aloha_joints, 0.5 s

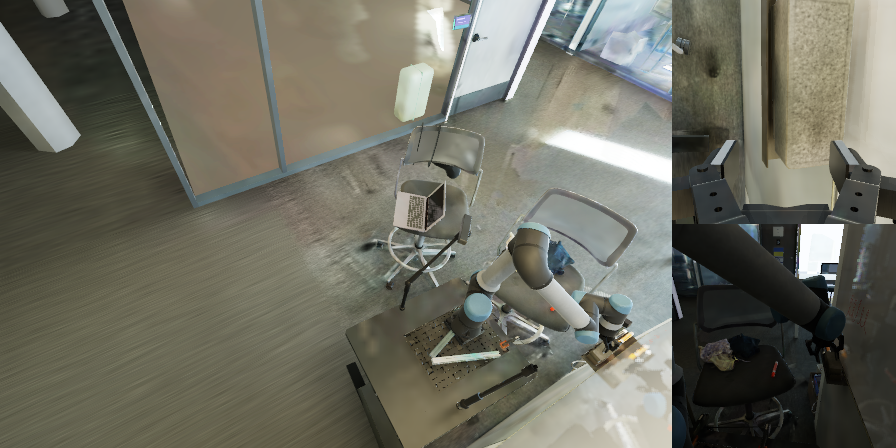R joints -234 -82 118 -139 -99 -56, 386 -376 202, 0 -27 -96, 1 -96 27, 57. Camera -904 -302 1730, 29 56 -78, 88 -47 0
[-4.091, -1.430, 2.054, -2.422, -1.728, -0.980, 0.67]

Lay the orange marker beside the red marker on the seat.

[-3.981, -1.252, 1.824, -2.360, -1.766, -0.874, 0.68]
